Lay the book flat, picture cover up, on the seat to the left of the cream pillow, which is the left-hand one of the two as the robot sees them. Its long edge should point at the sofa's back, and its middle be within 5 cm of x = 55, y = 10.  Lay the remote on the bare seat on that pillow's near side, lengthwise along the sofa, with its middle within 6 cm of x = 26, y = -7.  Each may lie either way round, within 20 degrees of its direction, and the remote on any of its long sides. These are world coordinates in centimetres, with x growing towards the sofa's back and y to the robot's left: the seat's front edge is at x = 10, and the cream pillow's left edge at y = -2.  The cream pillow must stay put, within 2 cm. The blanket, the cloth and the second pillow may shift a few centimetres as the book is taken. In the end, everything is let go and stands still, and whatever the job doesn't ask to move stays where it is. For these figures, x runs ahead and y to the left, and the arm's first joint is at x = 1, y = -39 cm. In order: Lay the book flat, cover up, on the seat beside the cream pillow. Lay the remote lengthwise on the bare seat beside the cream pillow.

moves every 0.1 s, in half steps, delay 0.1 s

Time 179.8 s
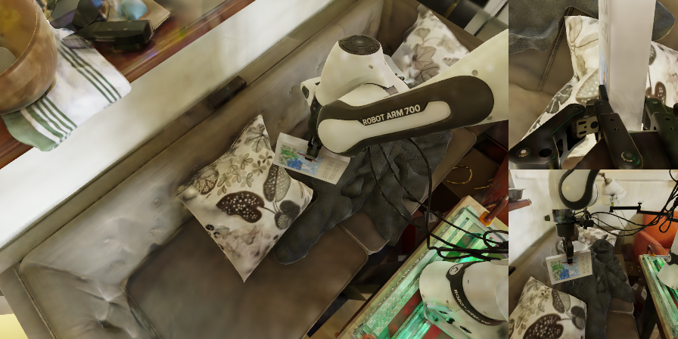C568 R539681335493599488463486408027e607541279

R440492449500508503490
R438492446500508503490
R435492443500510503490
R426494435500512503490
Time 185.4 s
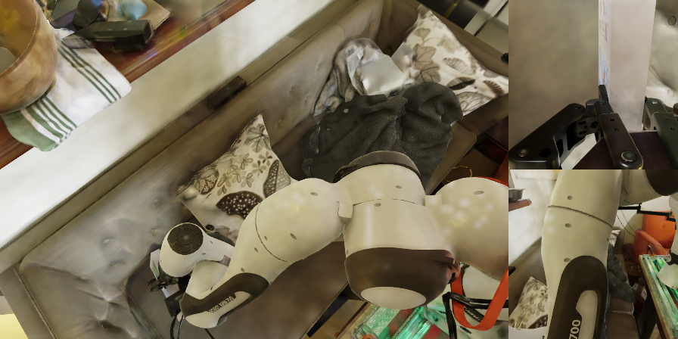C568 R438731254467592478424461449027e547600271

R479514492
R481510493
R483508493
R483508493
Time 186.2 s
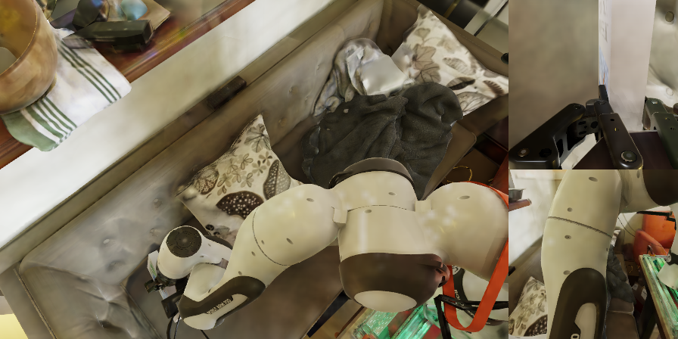C568 R435733253466591478423459450027e546603270

hold
R501496499
R501496499
R503498497
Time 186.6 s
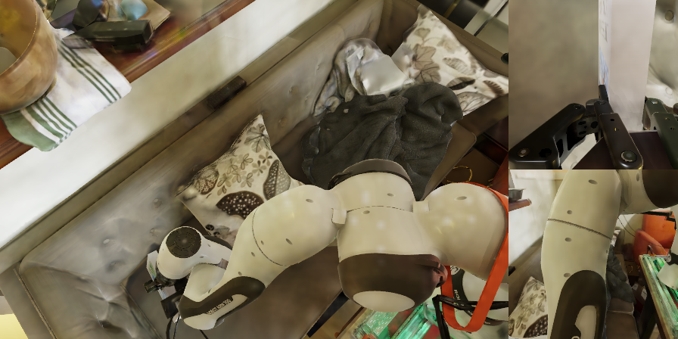C568 R434733253465591479423459450027e546604270

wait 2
R504498502
R504498502
R504500502
R504500502
R504500499
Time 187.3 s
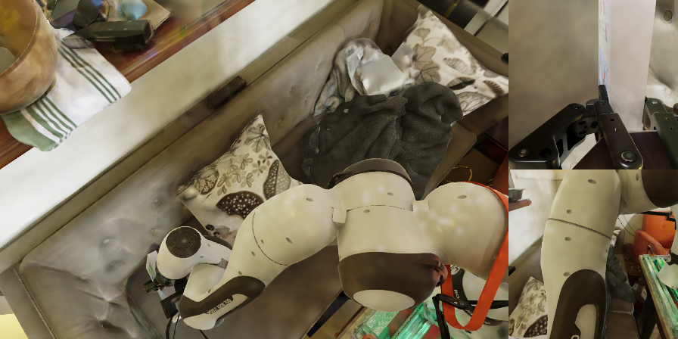C568 R434733253465591478423459451027e546604271

R504500499
R504500499
R504500499
hold
hold
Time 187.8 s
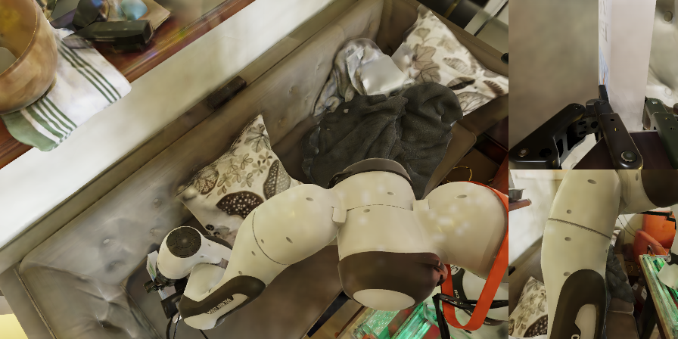C568 R435733253465591478423459451027e546604271

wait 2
R496528498
R493556495
R492556497
R483576496
R473588494501500504490
R471572494501500507490
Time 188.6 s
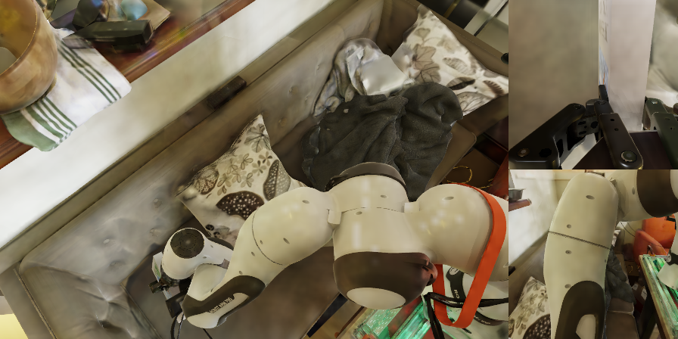C568 R436740253467592478422460451027e545609271

R466582493501500507490
R464588492501498507490
R465570494501498507490
R468566494503498506490
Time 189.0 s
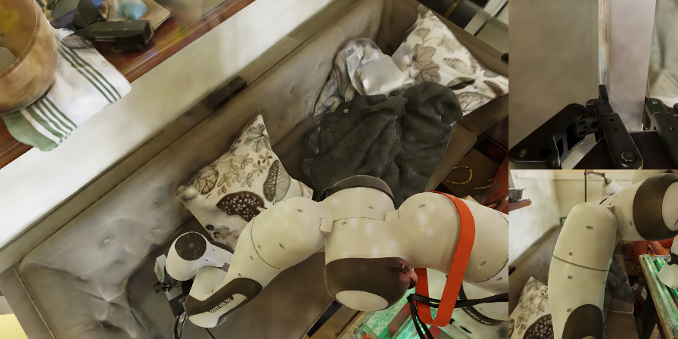C568 R435750252466591477423459452027e545619269

R472560496
R475554496
R479550495
R485542498500498506490
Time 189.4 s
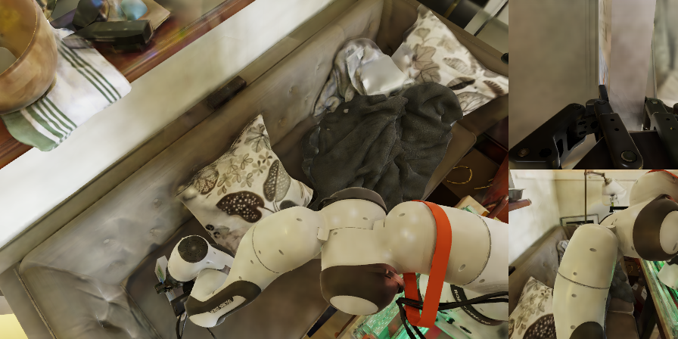C568 R433759252464591477423458452027e545629267

R489534499497498508490
R494526503494498514490
R498522507492498515490
R501520510494498514514
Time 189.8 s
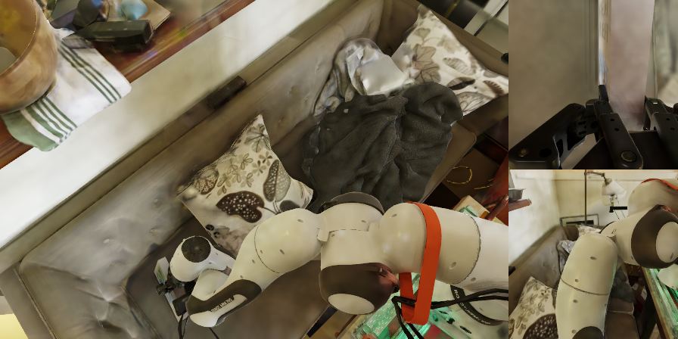C568 R433761251461588475425453453027e546634268

R502518509497500508507
R503516503500500506507
R504516499
R506516495
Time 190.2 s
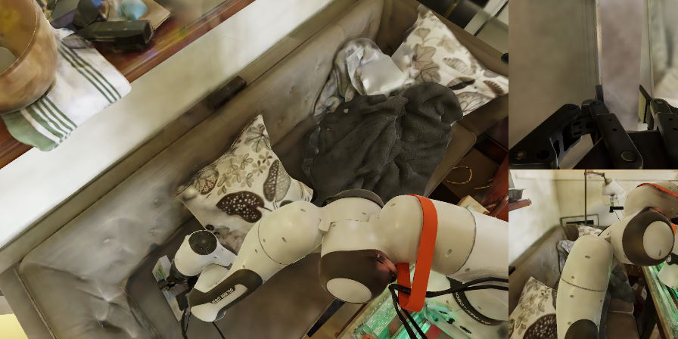C568 R432761253458586473427450454034e548636271

R507518493
R507518496
R506514497
R501508499
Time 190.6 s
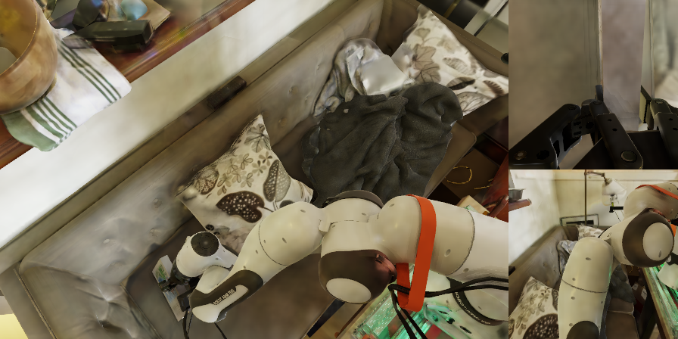C568 R433763252457586473427450453034e548636270

hold
R496500501501500499517
R494502500503500497517
R497510503505500493524
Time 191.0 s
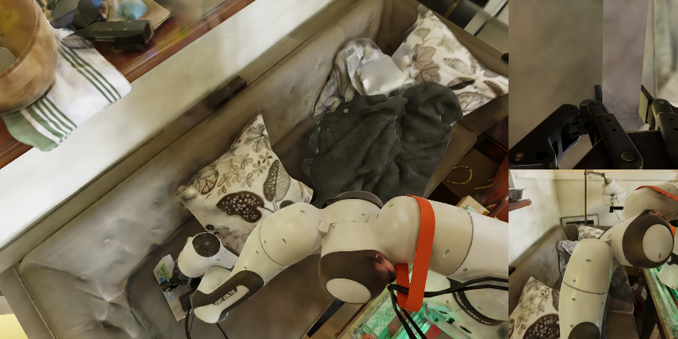C568 R434763252457586473427450453041e548637270

R503520506506500492515
R508528509506500489520
R509532510506502486515e496518463
R511534512506502486521e498520462
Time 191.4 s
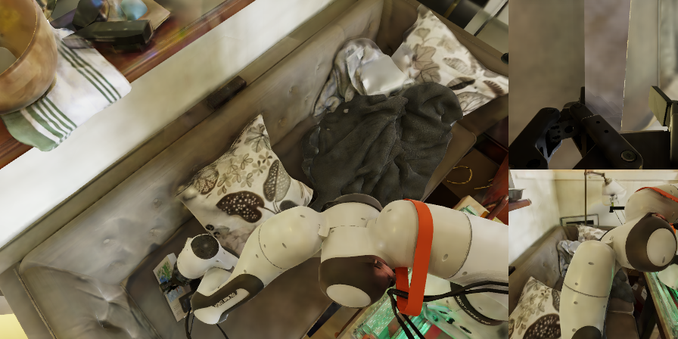C568 R434765252459588475427452451064e548638268

R508530509506504486515
R507526507505502490515
R509526510505502490510
R513524515502504493505
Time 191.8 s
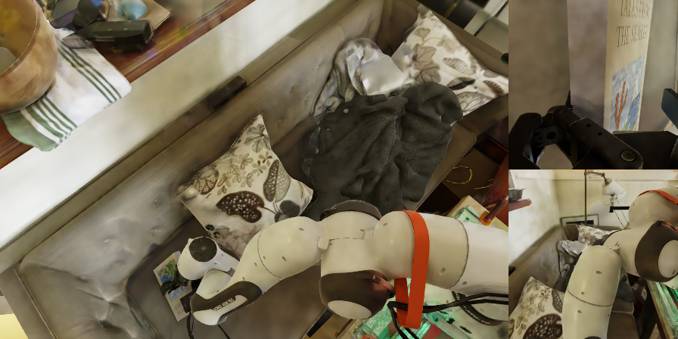C568 R436770253463590477425457449087e548641265

R517524519502504493500
R520522520500504494500
R519520521499504496500
R520518522
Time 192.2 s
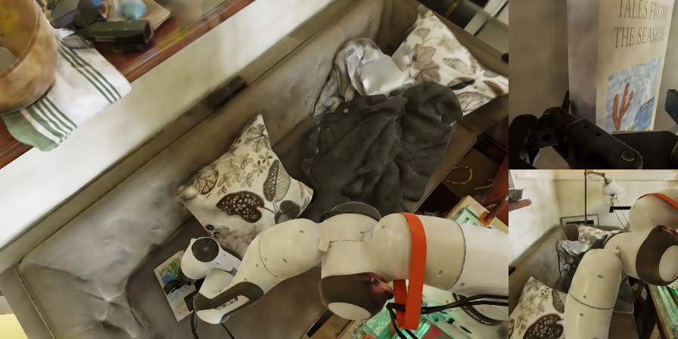C568 R439774254465591478424458449087e548642265

R521516524
R516510521
R515506516
R518506514
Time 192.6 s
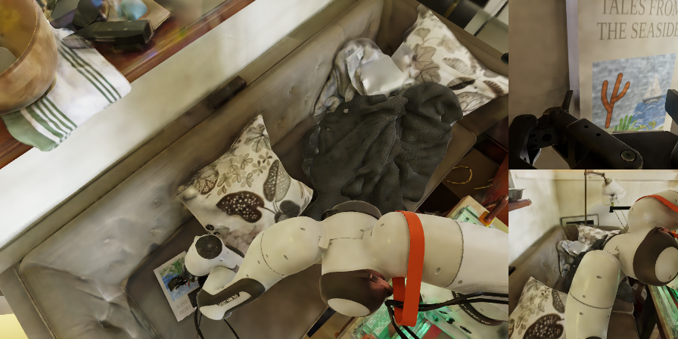C568 R441776257465591479424459450087e549643266

R521508511
R525506513e495482507
R526504514e494478508
R525500513
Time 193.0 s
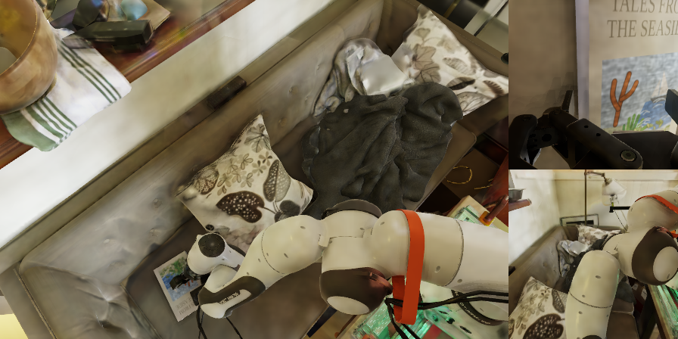C568 R442777258464591479424458450087e549644266

R521496511
R518494511
R515492511
R514492509
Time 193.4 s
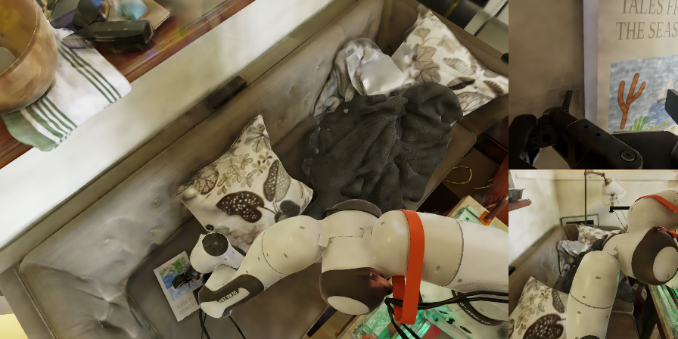C568 R443778259464591478424458450087e549643266

R514492509
R514492509
R514492509
R512496505
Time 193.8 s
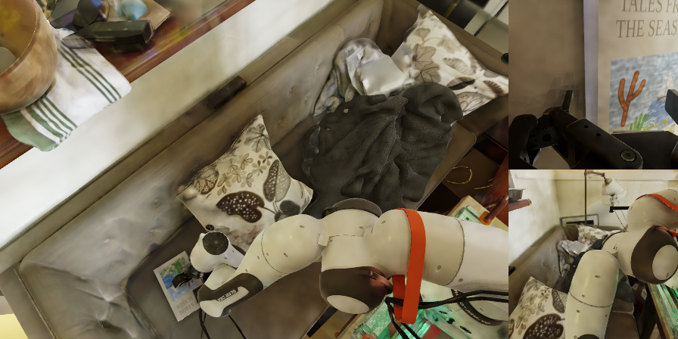C568 R444777260464591478424458451087e549642267

R511498501
R509502498
R503502497
hold
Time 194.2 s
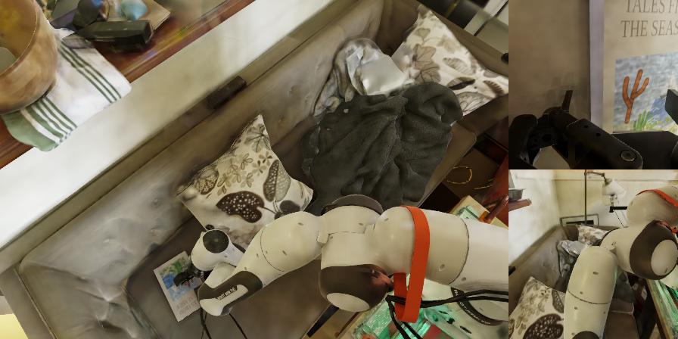C568 R445777260465591478423459451087e548640268

hold
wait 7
R499482499
R503462497
R508446482501500499489
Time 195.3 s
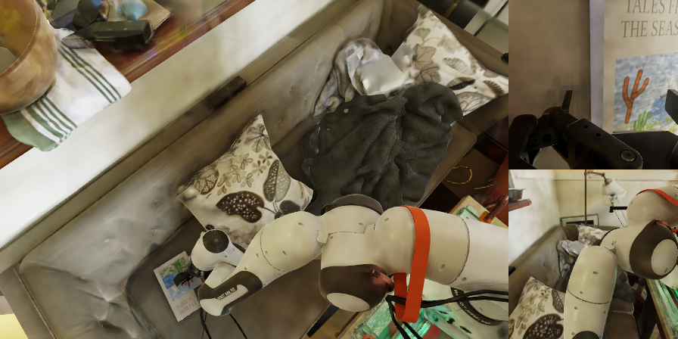C568 R445776260465591478423459451087e548639268

R516436467500500497489
R520450439500500494475
R524468416500502494485
R525486426502502496486
